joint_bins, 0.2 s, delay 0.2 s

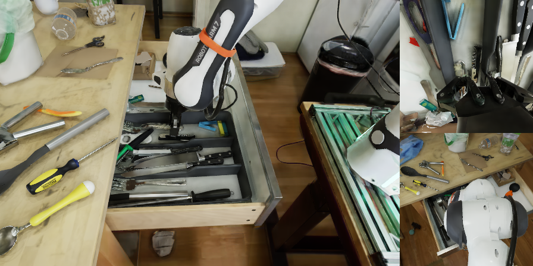R joints -21 43 4 -119 14 167 -33, 560 -153 57, 12 8 -99, -4 100 7, 33. Camera 501 367 666, -4 -65 -76, -100 -1 6

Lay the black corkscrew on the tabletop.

128 128 128 128 128 128 128 93
